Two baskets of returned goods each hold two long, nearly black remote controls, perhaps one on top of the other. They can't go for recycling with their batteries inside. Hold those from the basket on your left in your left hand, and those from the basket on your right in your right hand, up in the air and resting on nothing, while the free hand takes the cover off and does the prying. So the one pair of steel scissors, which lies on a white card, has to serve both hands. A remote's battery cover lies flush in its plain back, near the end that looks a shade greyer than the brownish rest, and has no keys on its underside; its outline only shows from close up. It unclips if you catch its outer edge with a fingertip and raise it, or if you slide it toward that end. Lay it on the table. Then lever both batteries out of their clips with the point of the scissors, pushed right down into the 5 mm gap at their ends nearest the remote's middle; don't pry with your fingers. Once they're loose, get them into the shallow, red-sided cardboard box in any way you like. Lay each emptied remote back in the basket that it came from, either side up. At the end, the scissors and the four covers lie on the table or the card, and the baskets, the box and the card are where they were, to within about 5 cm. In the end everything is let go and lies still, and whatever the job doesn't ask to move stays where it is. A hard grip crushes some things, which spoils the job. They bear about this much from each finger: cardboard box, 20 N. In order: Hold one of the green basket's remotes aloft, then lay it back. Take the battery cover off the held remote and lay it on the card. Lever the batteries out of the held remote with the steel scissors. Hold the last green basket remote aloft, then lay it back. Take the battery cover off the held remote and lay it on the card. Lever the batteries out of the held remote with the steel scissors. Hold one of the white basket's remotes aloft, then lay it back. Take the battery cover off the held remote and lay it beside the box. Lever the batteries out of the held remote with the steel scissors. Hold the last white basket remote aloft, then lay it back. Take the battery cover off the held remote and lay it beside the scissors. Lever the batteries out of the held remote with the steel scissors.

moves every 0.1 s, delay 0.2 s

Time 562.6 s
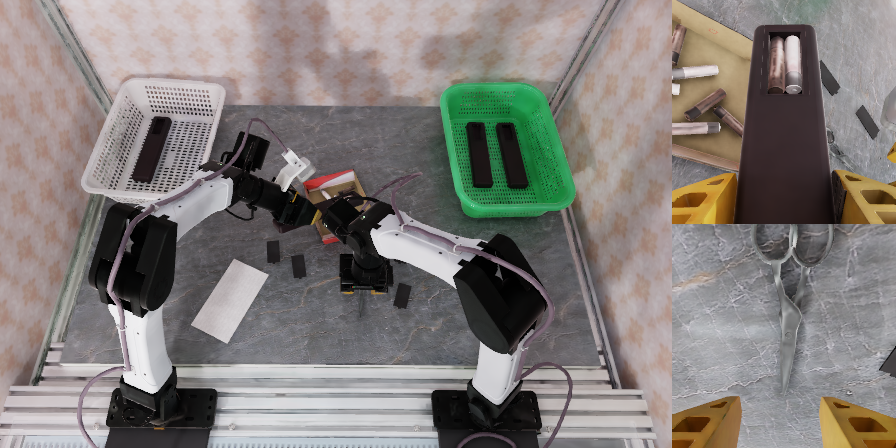C561 R516734340497600493600503499036 L493719379578562505546449427047

R502502511507504497500
R501504511507504497500
R500503510508504498500
R500500511508504499500
R501497511508504499500
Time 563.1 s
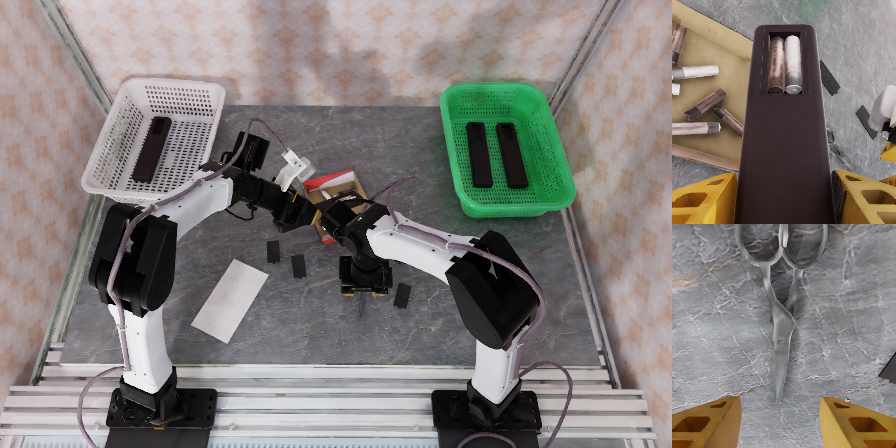C561 R516736340500600492600500499036 L493719379578562505546449427047

R501496511508504499500
R501496511508504499500
R501496511507504499500
R501496509506504499500
R501496507505503500500
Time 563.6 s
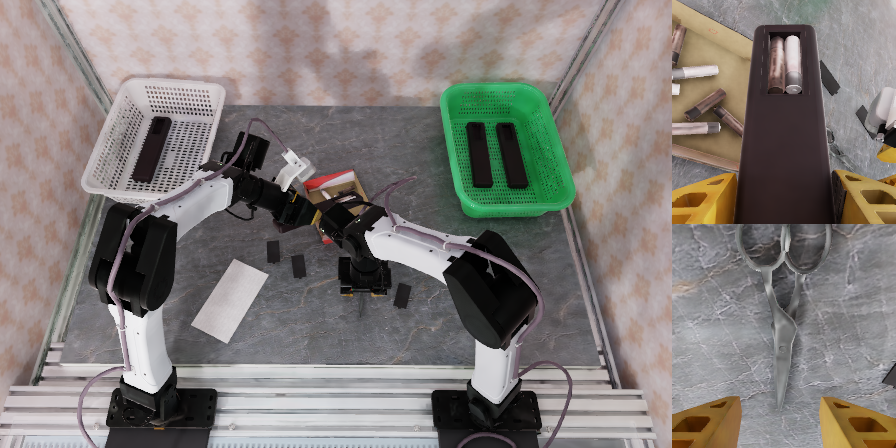C561 R516737341500600494600499498036 L493719379578562505546449427047

R500496504503502500500
R500496502
R499495501
R499495501
R498495501
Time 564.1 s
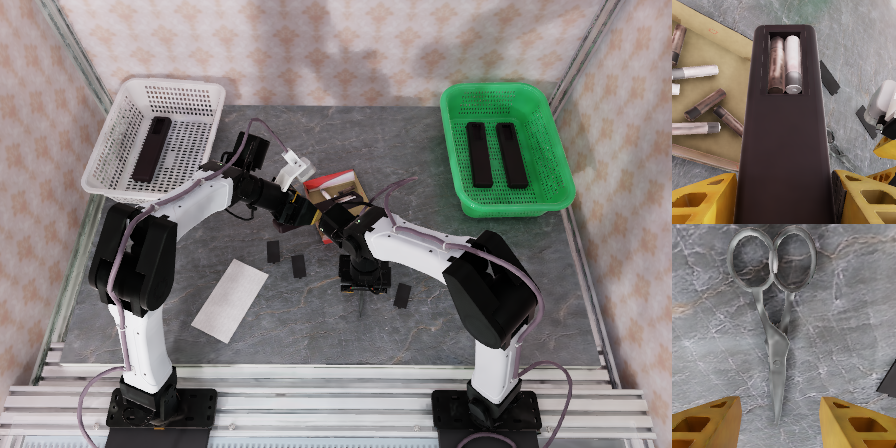C561 R517738343502600498600498495036 L493719379578562505546449427047

R499496500
R499497500
R499498500
hold
hold
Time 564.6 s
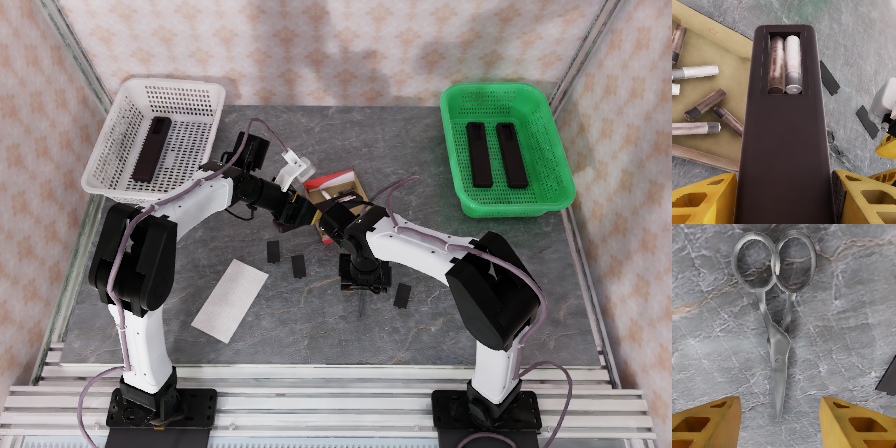C561 R517737343501600499600498495036 L493719379578562505546449427047

R499501499
R499503499
R499507499
R498512498
R498515498
R499519497
R500517497
R501518498
R501519498
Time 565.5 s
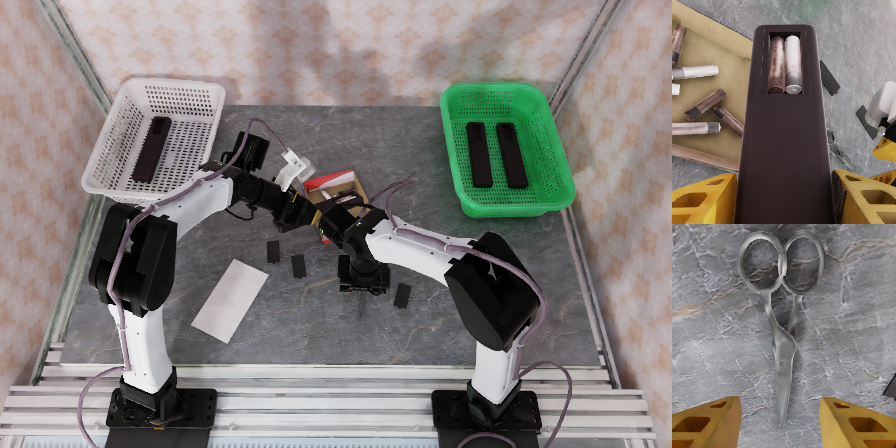C561 R516738343500600500600500496036 L493719379578562505546449427047

R502519497
R502520497
R502522496498500498500
R503522496497500498500
R503522496497500498500
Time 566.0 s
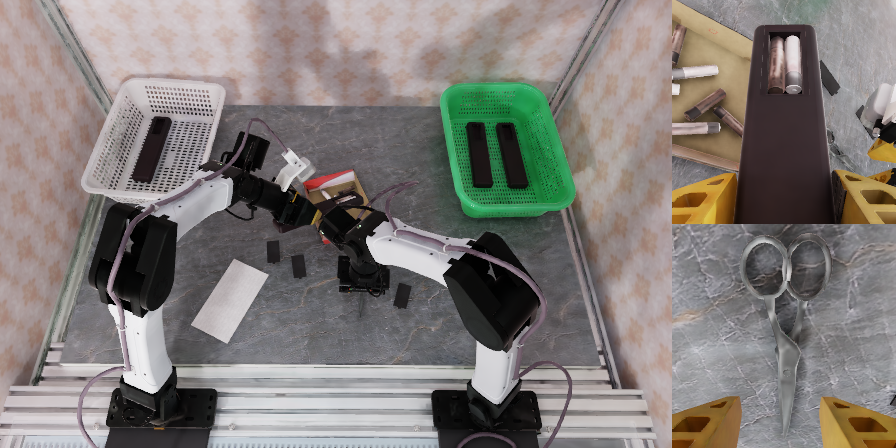C561 R515739343499600501600501496036 L493719379578562505546449427047

R503519497497500498500
R503517496497500498500
R503516496497500497500
R504516496497500497500
R504516495497500497500
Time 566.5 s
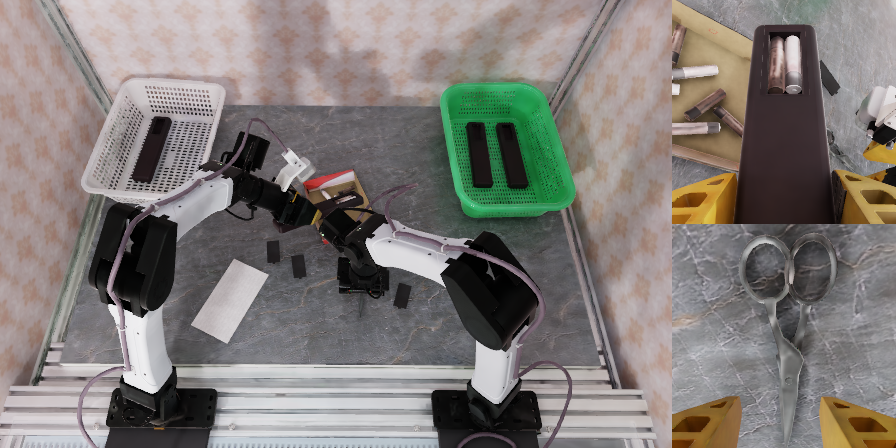C561 R515741343499600502600502496036 L493719379578562505546449427047

R504514496497500498500
R502508497
R500503500
R500503500
R500502500499500500464
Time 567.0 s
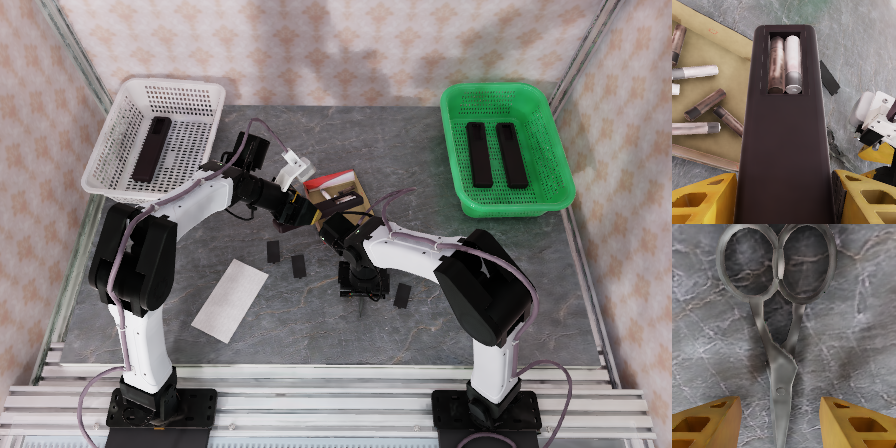C561 R516744342501600500600499496036 L493719379578562505546449427047

R500501500499500500464
R501502499499500499486
R501502498499500499492
R501502498499500499492
R501502498499500499492
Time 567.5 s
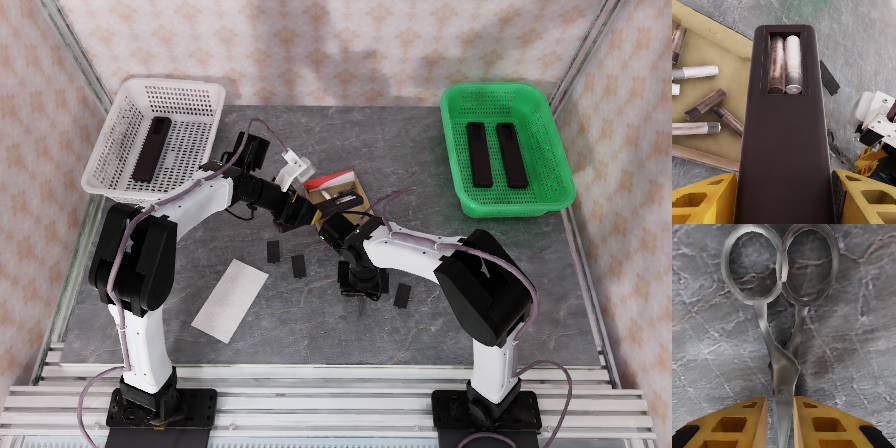C561 R516744343500600500600500496010 L493719379578562505546449427047

R501493498
R501484499
R501466500500500500492
R500447502501500501492
R497441511509499505492
R497440517515499508492
R498448521520498509492
R498455526523498510492
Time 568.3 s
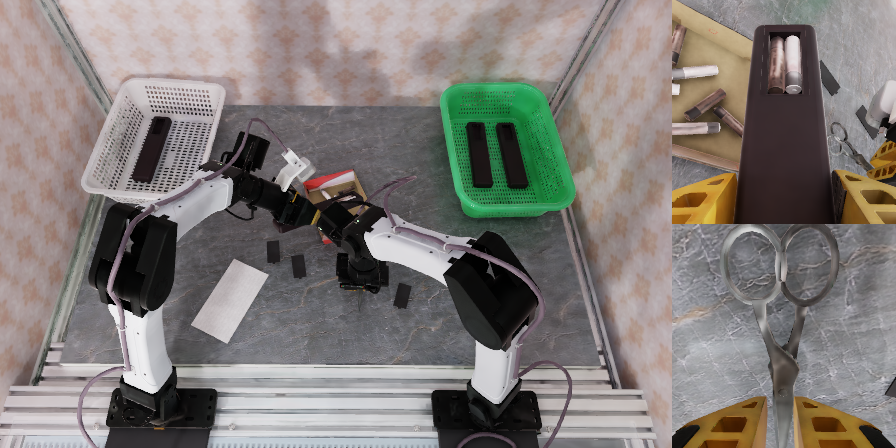C561 R515733344498600504600503496010 L493719379578562505546449427047

R497461531525498511492
R495463534528498512492
R492461538530498513492
R491458541531498514492
R490455543532498515492
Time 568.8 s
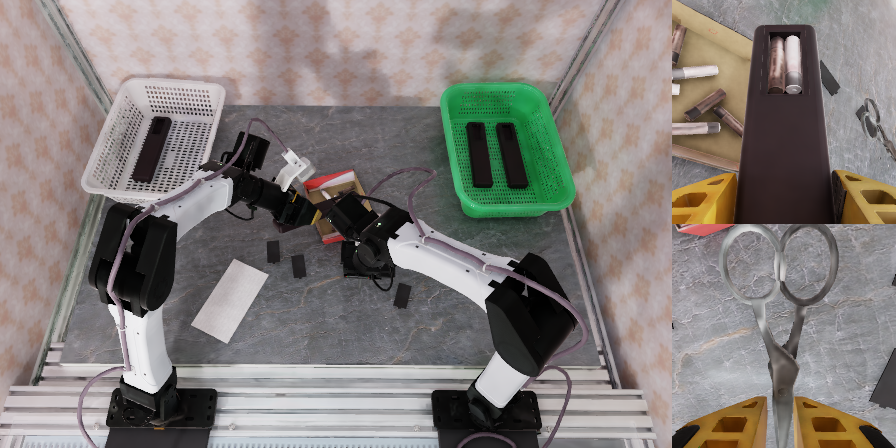C561 R515724349489597523599511500010 L493719379578562505546449427047

R490453544533498516492
R489451545533499516492
R488448545534499517492
R488445546535499517492
R489442545536499517492
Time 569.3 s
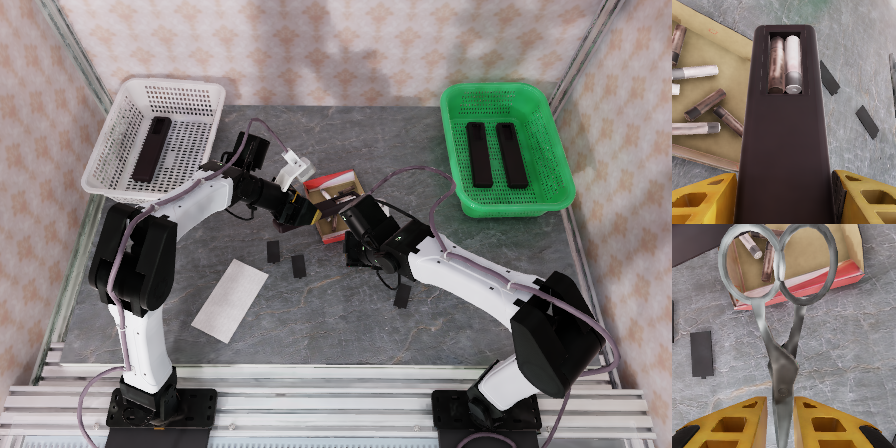C561 R513718359477585547597523507010 L493719379578562505546449427047

R489438545536499518492
R489435544537499519492
R489432543537499519492
R490430542538499519492
R491435533531499516492
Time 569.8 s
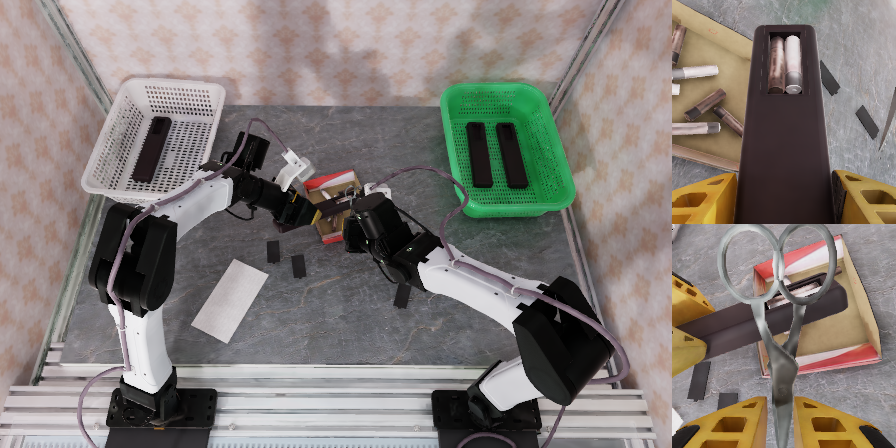C561 R510712370465565567593532517010 L493719379578562505546449427047

R491438531530499516492
R491443530530498516492
R492453528528498515492
R492459526526498515492
R491463520523498514492
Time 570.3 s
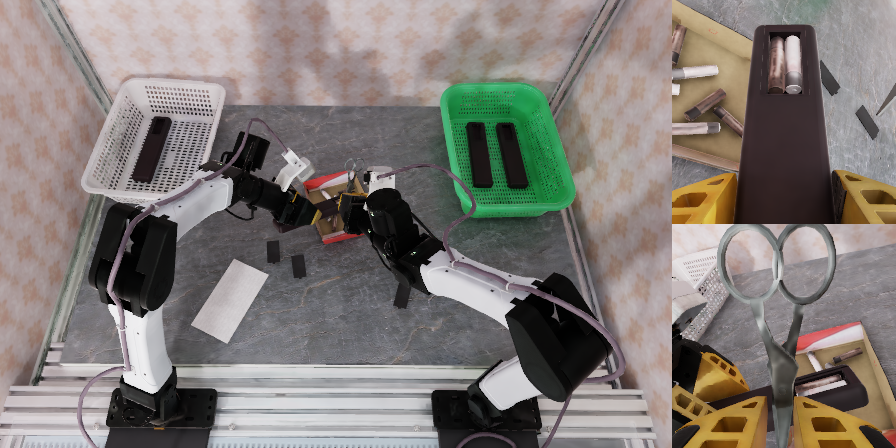C561 R508701381459540582589538526010 L493719379578562505546449427047

R490466515521498514492
R491473511517498512492
R493477508514498511492
R494477506512498510492
R494479505511498510492
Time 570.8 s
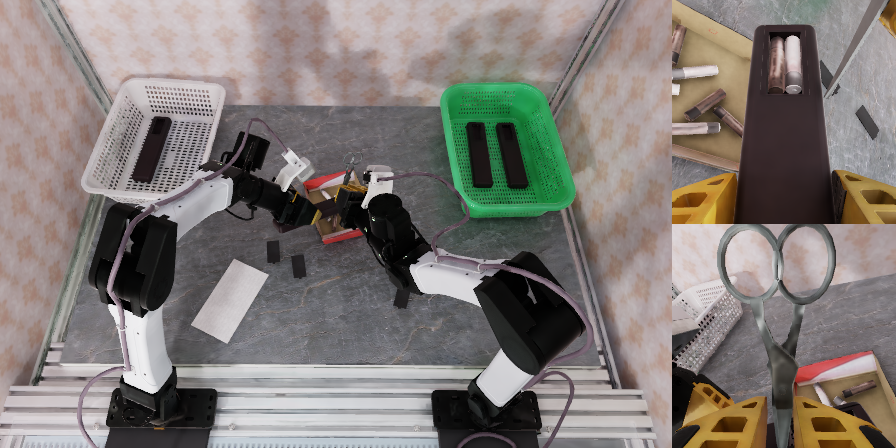C561 R506703386457526586586541531010 L493719379578562505546449427047

R495481504510498509492
R495483503509498508492
R495485502507498508492
R496485502506498507492
R496486501506498507492
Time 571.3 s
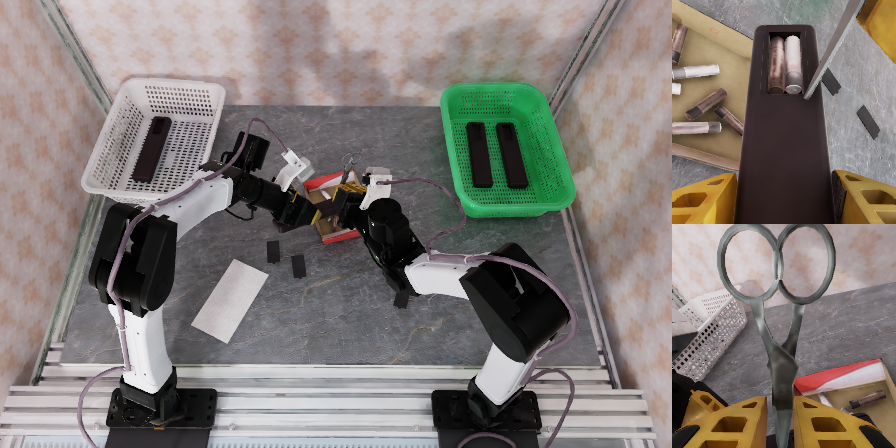C561 R505704388456521587584543532010 L493720379578563505546449427047

R496488501506498507492
R497488501505498506492
R498487501505498505492
R498486500505498505492
R497486499505498505492
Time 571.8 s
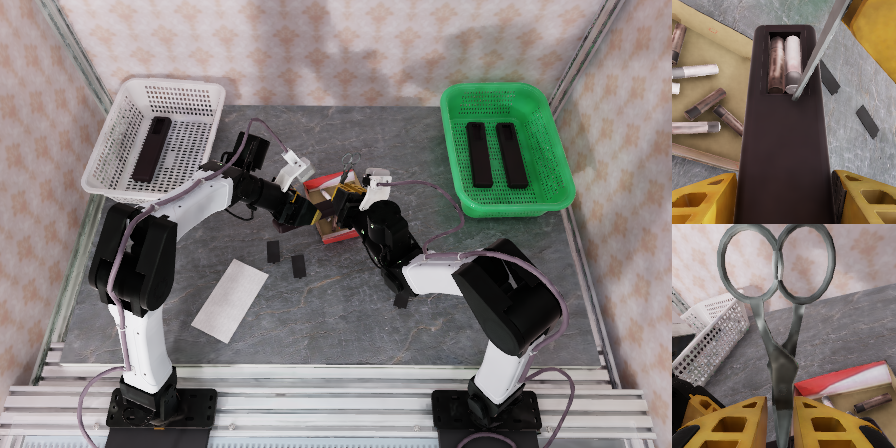C561 R504705389456518588583545533010 L493719379578562505546449427047

R497486499505498504492
R498486500504498504492
R498487500504498504492
R497487500504498504492
R498488500504499503492
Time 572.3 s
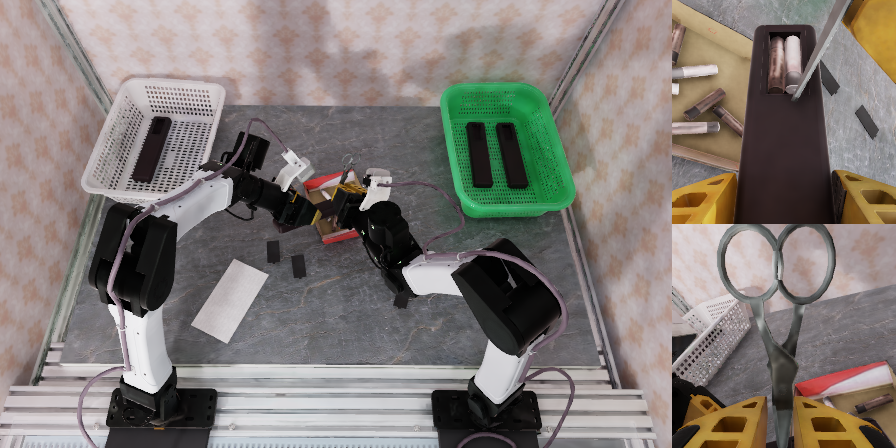C561 R504705388455517587583545534010 L493719379578562505545449427047

R499490501503500502492
R500493501
R500495501
R500496500
R500497500
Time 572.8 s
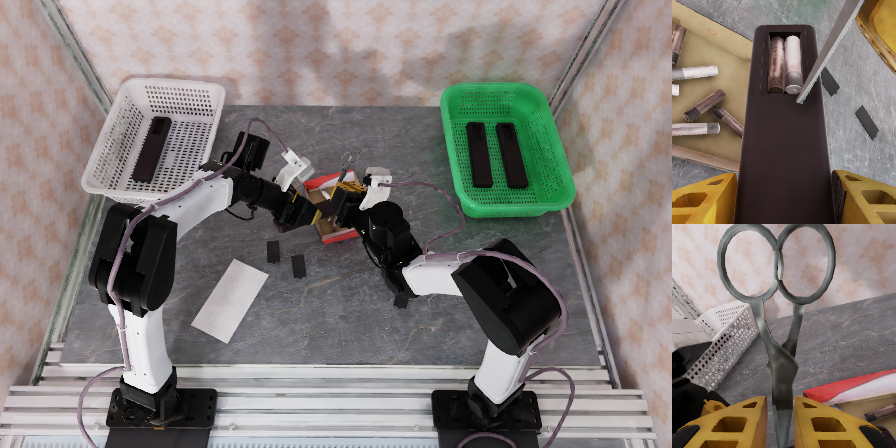C561 R504703388453514587581546536010 L493719379578562505545449427047

R500497500
R500497500
R500497501
R501497501
R501497501
R500497500
R500497500
R500497500
R501497501
R500497501
R500497500
R500498500501500499492
R500499500501499498492
R500501500502499494492
R500503499504498490492
R501505499503498487492
R501508499503499487492
R501511499500499489492
R501514499498499490492
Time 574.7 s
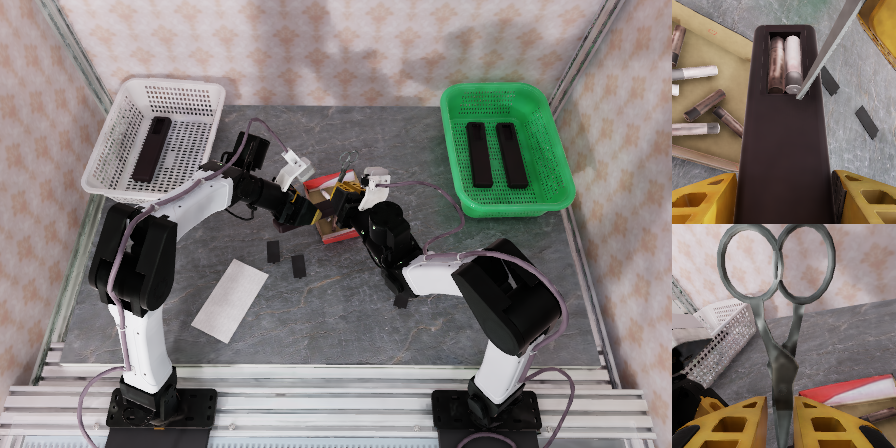C561 R504703388453514587583540538010 L493719379578562505545449427047

R501515499497499490492
R501515498498499490492
R501512498500498488492
R501513498501497485492
R500515498502497482492
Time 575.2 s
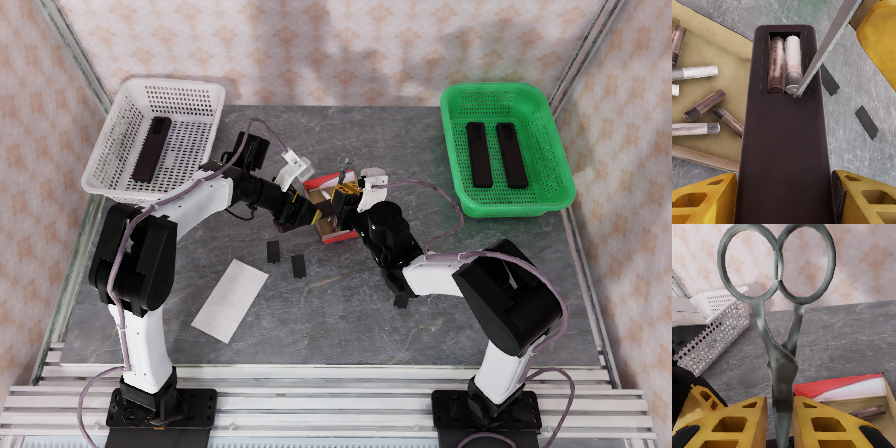C561 R504704388454516587586533539010 L493719379578562505545449427047

R501516498502497481492
R501516498502497481492
R501514499503497482492
R501514499500498487492
R502516499497500491492
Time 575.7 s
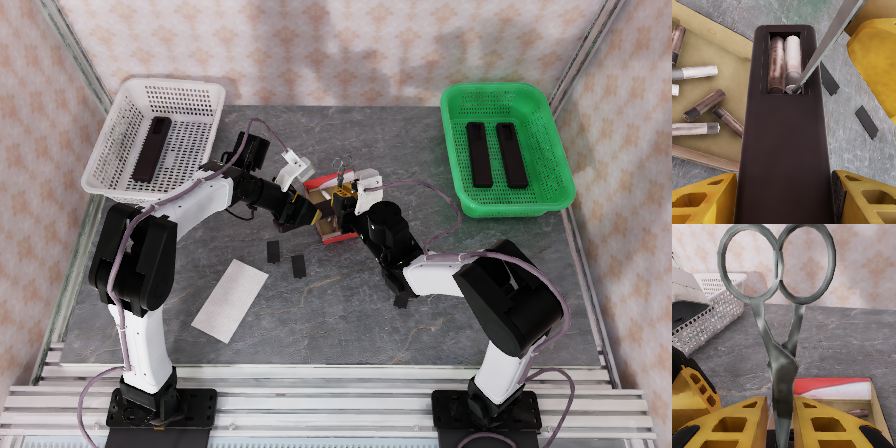C561 R503705387453519586588517545010 L493719379578562505545449427047

R503517499495501495492
R504518500493502496492
R504516500494502497492
R504516500494502497492
R504514500495502497492
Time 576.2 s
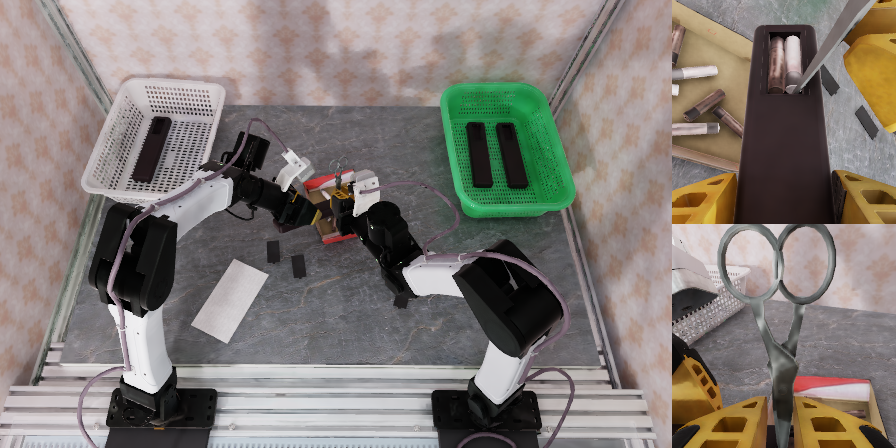C561 R503706387452520585588514546010 L493719379578562505545449427047

R504514500495502496492
R504513501496502496492
R504513501496502496492
R505513500496502497492
R505512500496502497492
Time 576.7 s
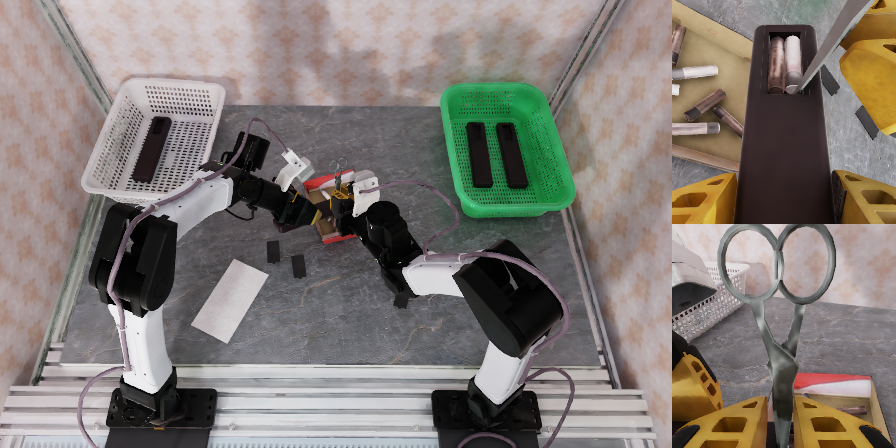C561 R503707387452521585588514546010 L493719379578562505546449427047

R505512500497502497492
R505511500497502497492
R504511499497501497492
R504511499497501497492
R504509500498501498492
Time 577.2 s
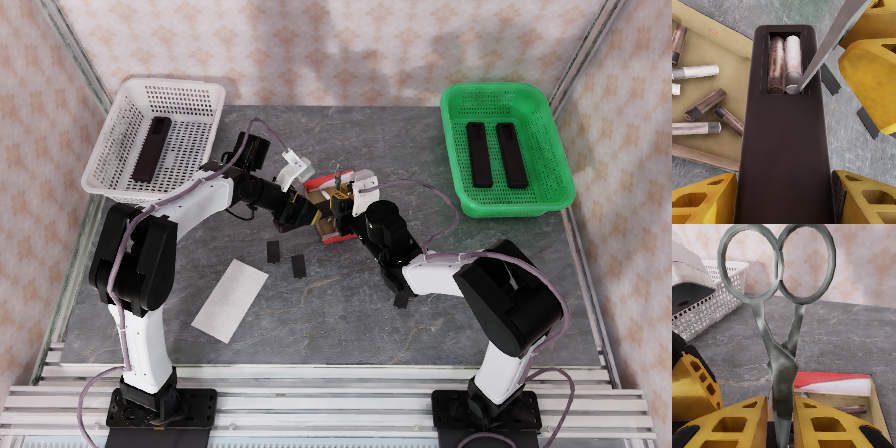C561 R503707387452522585588515545010 L493720379578563505546449427047

R504508500
R504508500
R503507500
R503507500
R503507500
R503507500
R503507500
R503507500
R503506500
R502506499500500497492
R501506498501500495492
R499505497504498490492
R497505496507496485492
R495504494510494481492
R493503494512493479492
R495503495509495483492
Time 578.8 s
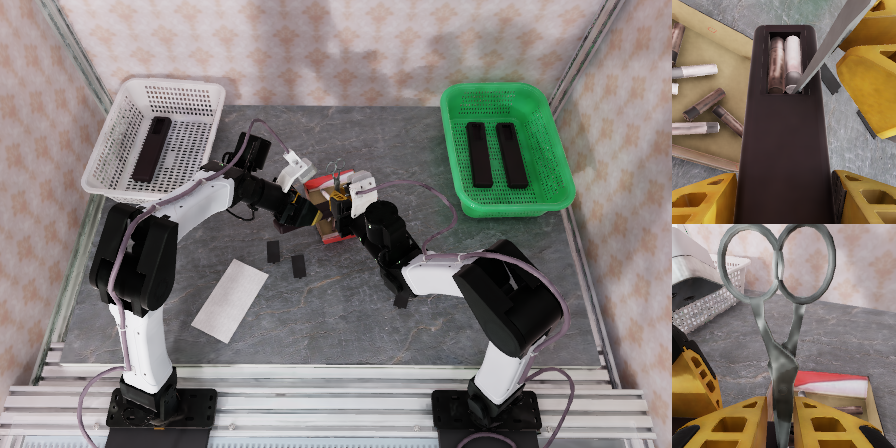C561 R502707387452523585588507548010 L493720379578563505546449427047

R495503495510494482492
R495503495511494481492
R494502495512493479492
R495502495513493478492
R496502495511494480492
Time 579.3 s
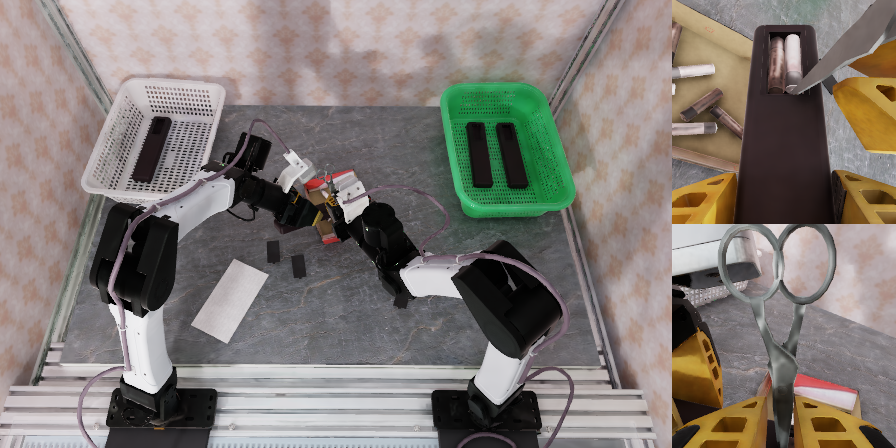C561 R500708385450522584583484553010 L494720378578563505545449427047

R497502496510495483492
R498502497507497488492
R499502498504498493492
R495499497503497497492 L499500503
R493498497502496500492 L499500504
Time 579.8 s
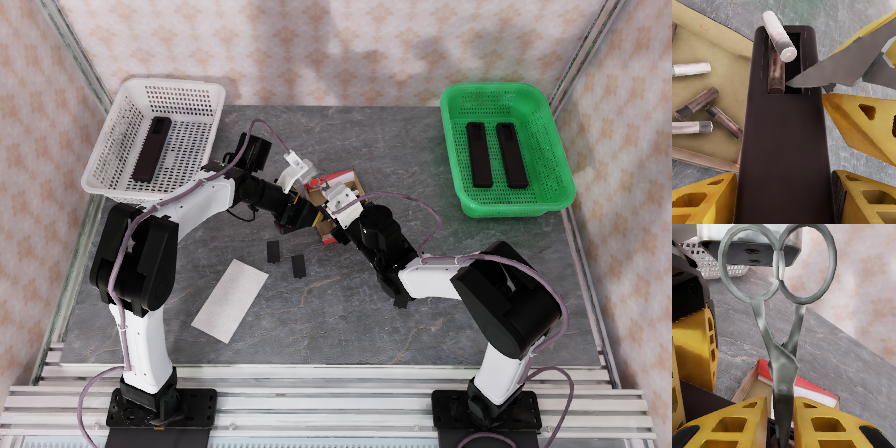C561 R501709385452524584577465554010 L494720378578562503545448427047

R493497496502496500492 L499500504
R492497496501496501492 L499500504
R493497496501496502492 L499500504
R493497496501497502492 L499500503
R493497497501497502492 L499500503
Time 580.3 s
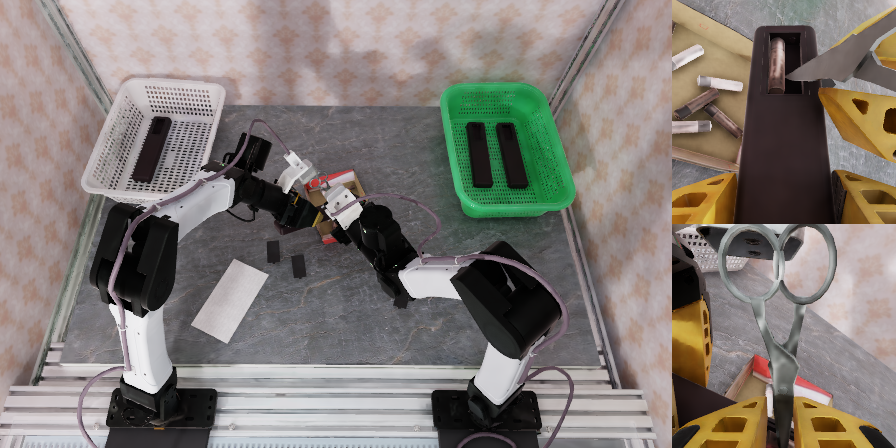C561 R501709385453525585576462553010 L494720378578562503544448427047

R493497497501497502492 L499500503
R494497498501497502492 L499500503
R495497498501498502492 L499500503
R496497499 L499500503
R496497499 L499500503
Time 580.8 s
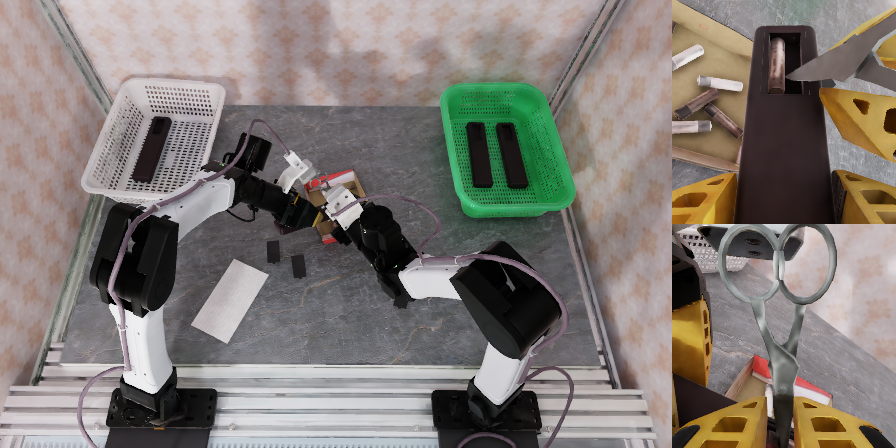C561 R501709385453524585576462553010 L494720378578562503544448427047

R496497499 L500500503
R497497499 L500500503
R497497499 L500500502
R497498499 L500500502
R497498499 L500500502
R498498500
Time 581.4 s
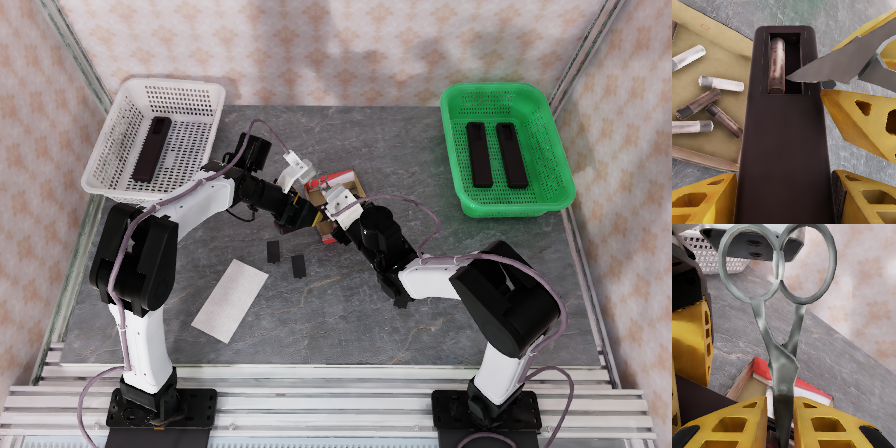C561 R501709385452523585575462553010 L494720378578562504545448427047

hold
R499498500499500503492
R498497500498500504492
R499494501496501510492
R499492501495502515492
R500491503493504519492
R502490504492505521492
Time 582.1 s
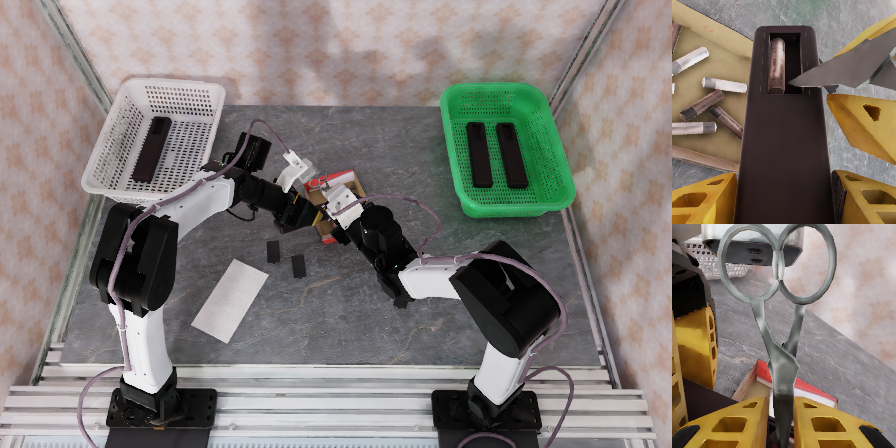C561 R500709385451523584577466554010 L494720378578563505545449427047

R504492504490506522492 L501500498
R505494505489507523492 L501500497
R505495504489507523492 L501500497
R504495504488507523492 L501500497
R503496503490506520492 L501500497
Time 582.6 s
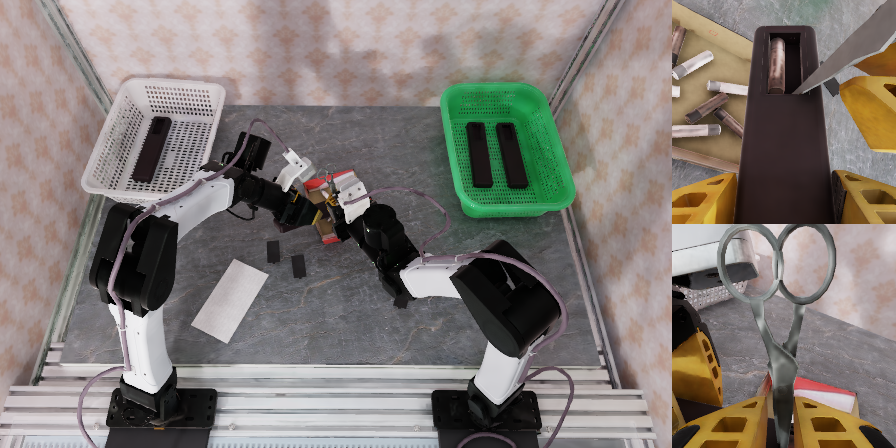C561 R501707386451520585585491551010 L493720379578562506546450427047

R502496502492505516492 L501500497
R501497501496503509492 L504497493497502497490
R499498500499501503492 L506495489496503495490
R499498499 L506495489496503495490
R499498499 L506495489496503495490
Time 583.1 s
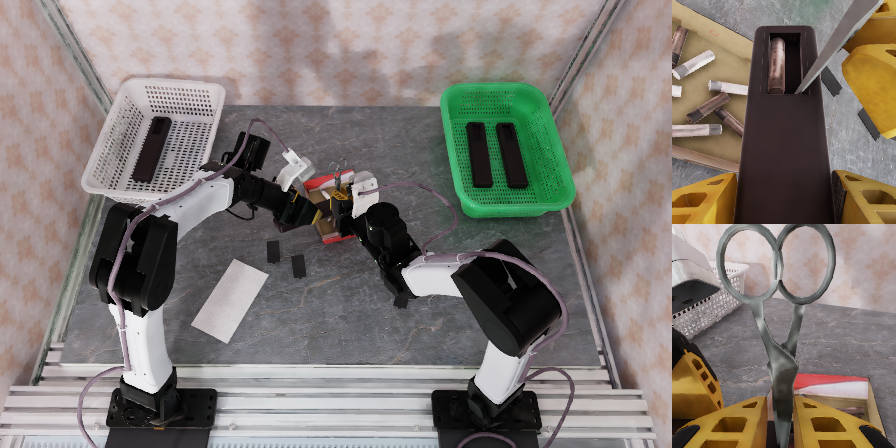C561 R503707387453520586588512546010 L493720379578562506546450427047

R499497499 L506495489496503495490
R498497500 L506495490496503496490
R498497500 L506495490496503496490
R499500499502500496492 L505495490497503496490
R500504499502499491492 L505496491497503497490
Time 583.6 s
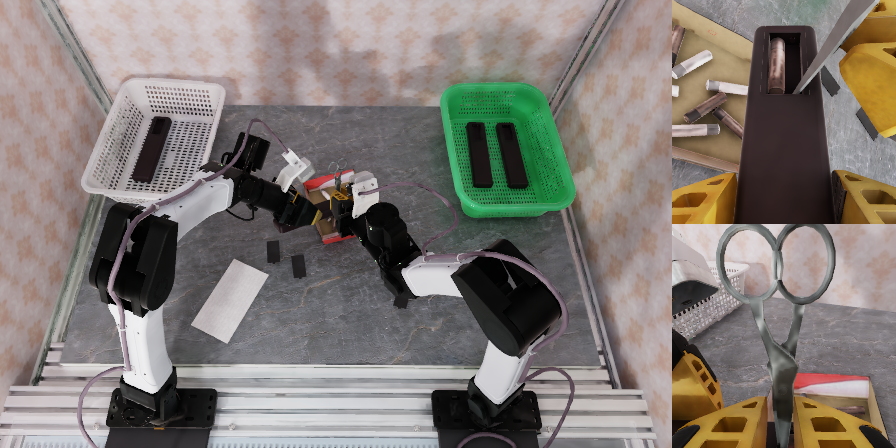C561 R503707387453521586588513546010 L493720379578562505545449427047

R500504499502499491492 L503496493498502497490
R499505498505497486492 L502497496
R499506497508496480492 L501498497
R498505497511495476492
R498505497512494474492
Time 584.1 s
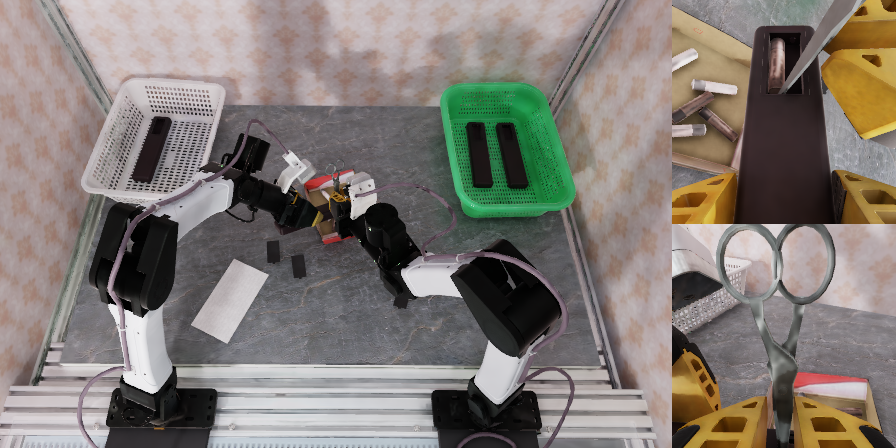C561 R502707386452521585588506548010 L494719377581559502542445427047

R498504497513494474492 L499499501
R499504498513494473492 L499499501
R500504499511495476492 L499499502
R501504500510497479492 L499499502
R503504501507499484492 L499499502
